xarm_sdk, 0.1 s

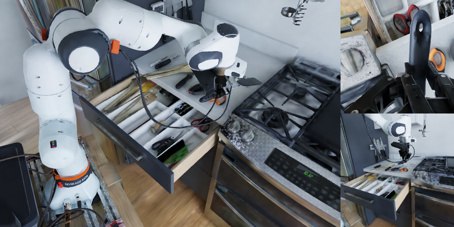R 624 -21 143, 16 19 -97, 9 98 20, 27. Camera 33 -660 873, 35 61 -71, 87 -50 0
arm.set_servo_cartesian([624.1, -21.4, 142.7, 168.2, 8.3, 172.9])
arm.set_gripper_position(258)

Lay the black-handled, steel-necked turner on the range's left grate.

arm.set_servo_cartesian([709.5, -61.4, 124.8, 164.6, 4.8, 175.0])
arm.set_gripper_position(3)
